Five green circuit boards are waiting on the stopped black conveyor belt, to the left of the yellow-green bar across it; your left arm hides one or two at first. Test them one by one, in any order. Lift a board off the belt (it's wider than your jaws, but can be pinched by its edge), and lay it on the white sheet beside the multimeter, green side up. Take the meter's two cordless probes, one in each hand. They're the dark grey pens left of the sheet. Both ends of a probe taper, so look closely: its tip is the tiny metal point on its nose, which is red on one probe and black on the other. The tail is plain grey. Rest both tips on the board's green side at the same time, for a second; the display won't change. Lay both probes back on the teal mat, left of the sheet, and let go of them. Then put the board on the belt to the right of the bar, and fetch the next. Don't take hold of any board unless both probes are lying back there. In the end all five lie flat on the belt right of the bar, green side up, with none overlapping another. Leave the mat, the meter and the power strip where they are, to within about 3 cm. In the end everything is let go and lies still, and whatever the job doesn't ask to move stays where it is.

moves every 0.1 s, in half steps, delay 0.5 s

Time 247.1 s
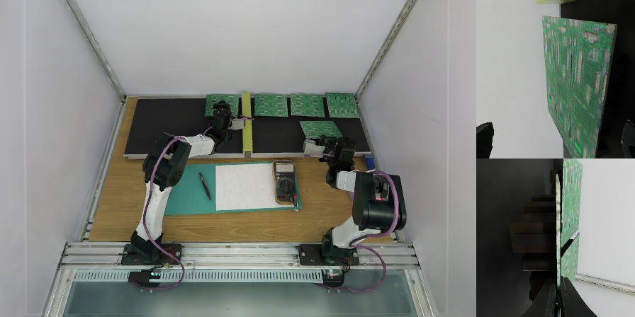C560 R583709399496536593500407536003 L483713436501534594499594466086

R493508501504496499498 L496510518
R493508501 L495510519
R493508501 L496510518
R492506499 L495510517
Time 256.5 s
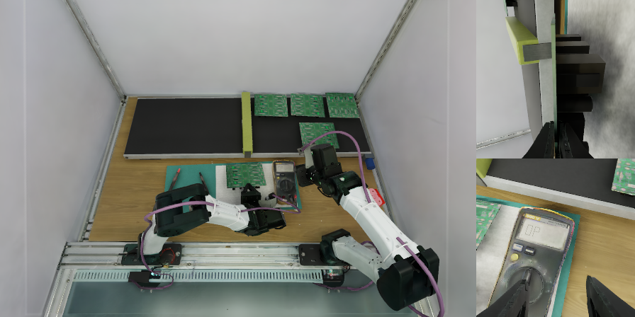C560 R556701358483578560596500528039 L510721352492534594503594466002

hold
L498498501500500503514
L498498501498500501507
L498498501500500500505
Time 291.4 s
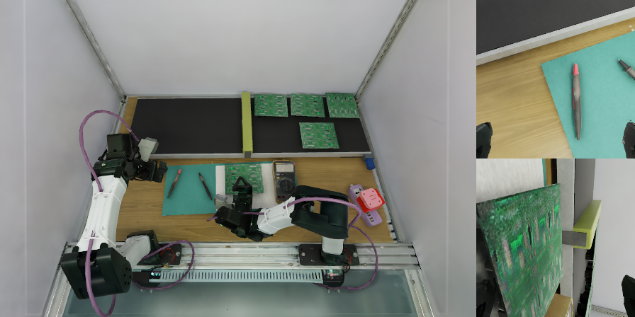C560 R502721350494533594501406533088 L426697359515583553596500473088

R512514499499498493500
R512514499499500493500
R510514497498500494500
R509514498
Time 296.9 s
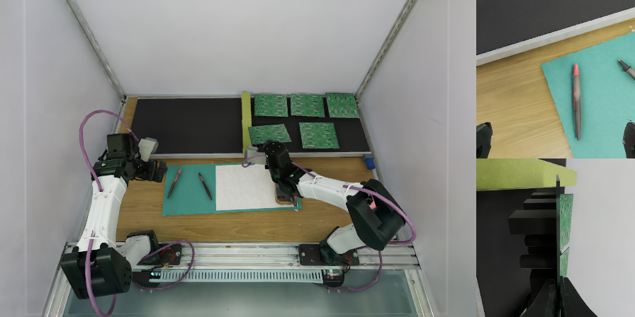C560 R530698387493539592494408539003 L426697359515583553596500473088

R495494527523504513498
R492494519519502511498
R492482519519502511498
R492474519519502511498
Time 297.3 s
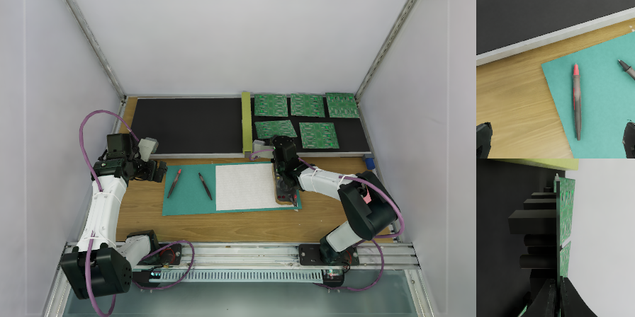C560 R537702395495538592496408538003 L426697359515583553596500473088

R492478516517502509498
R493478513515502509498
R496482511513502507498
R496488508509502505498
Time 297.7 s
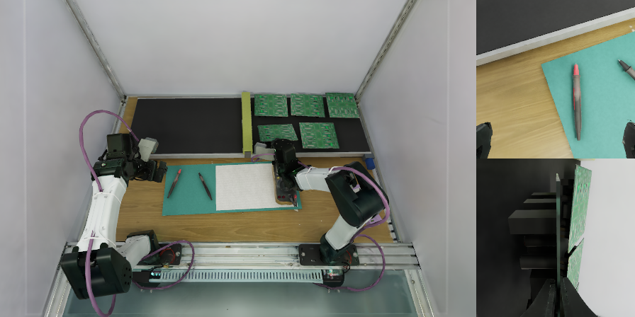C560 R538710396497539592496408539003 L426697359515583553596500473088

R496492508508502504498
R496496508508502504498
R497500505504502502498
R498504504
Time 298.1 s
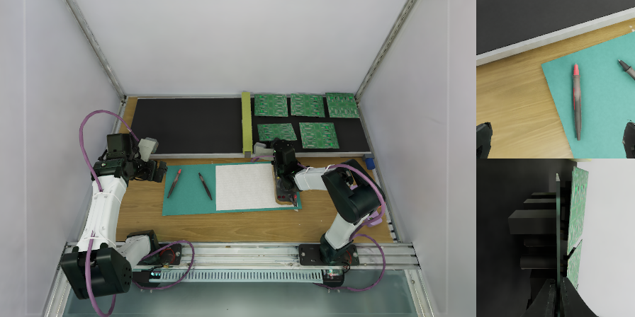C560 R538711397497537593497407536003 L426697359515583553596500473088

R498502504
hold
hold
hold
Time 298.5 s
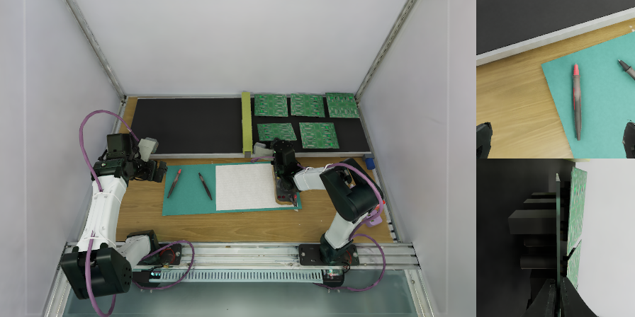C560 R538712398496535594498406535003 L426697359515583553596500473088

R499502498500502500514
R499500496500502500508
R499502493500500500540
R501502494501502502532
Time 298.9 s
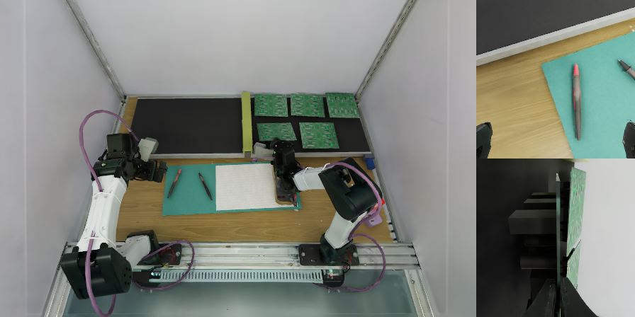C560 R538712398496535594498406535003 L426697359515583553596500473088

R501500494503502500540
R499496498504502502528
R497490500505502503538
R494484502507500505524
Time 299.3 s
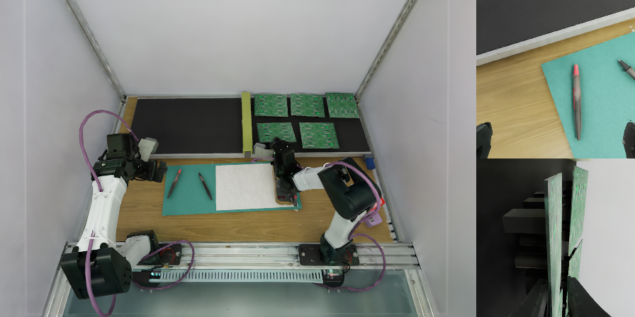C560 R538713398497535594498406535017 L426697359515583553596500473088

R494482502507500505512
R494482502507500505500
R494482502507500505500
R494484502507500505500
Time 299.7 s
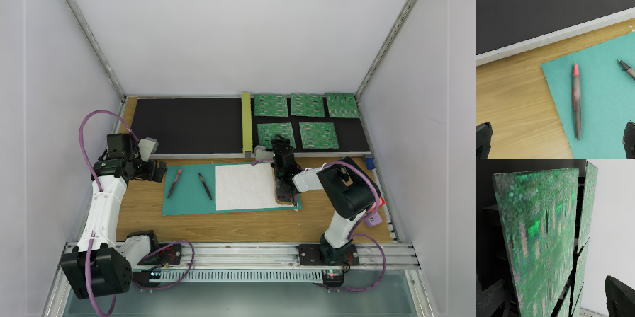C560 R539716397498537593496407537071 L426697359515583553596500473088

R496492485502500503500
R501502469499502498500
R502484458496502498500
R503460455495502497500
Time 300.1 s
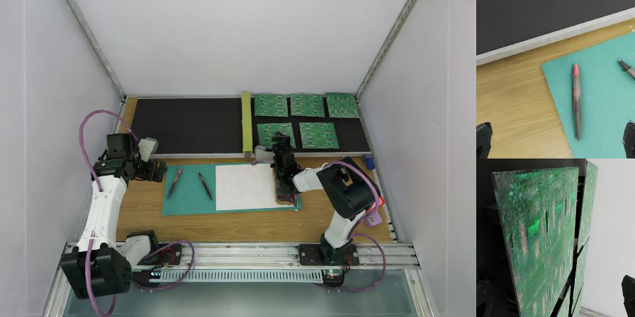C560 R539715397498537593497407537088 L426697359515583553596500473088

R506422459493502498495
R510396464492504496495
R511390466493504498500
R505386471494504499500
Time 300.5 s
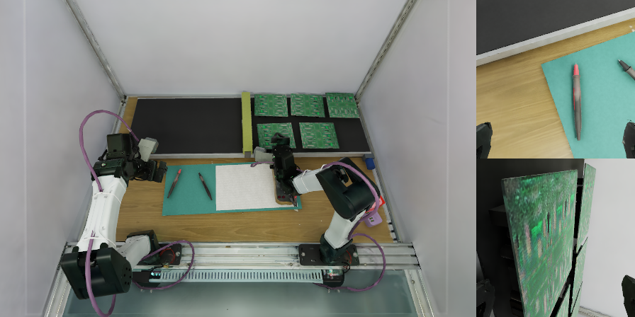C560 R538715395498536593496407536088 L426697359515583553596500473088

R502404473496502501504
R502422473496502501500
R505452481
R504468489497502500500
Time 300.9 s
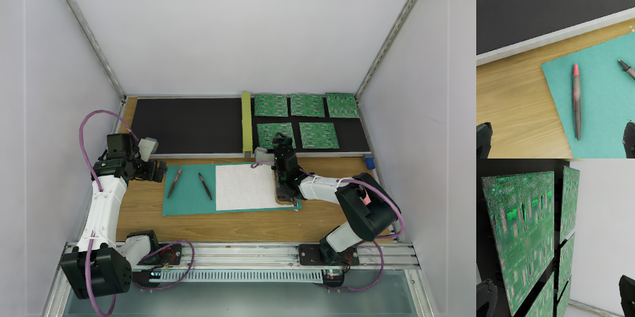C560 R538703388498535594496406535084 L426697359515583553596500473088

R503478498
R503480500
R501476502
R501476502
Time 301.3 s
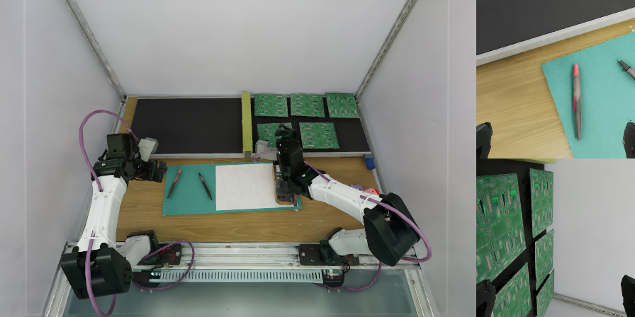C560 R538688385497533594497406533087 L426697359515583553596500473088

R501476502
R500476503
R500478503
R500488500
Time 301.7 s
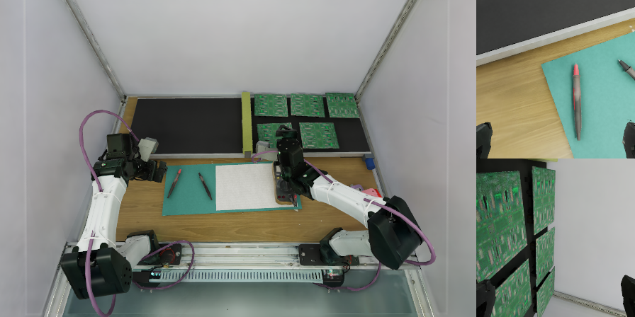C560 R538687384498535594496406534087 L426697359515583553596500473088

hold
hold
hold
hold
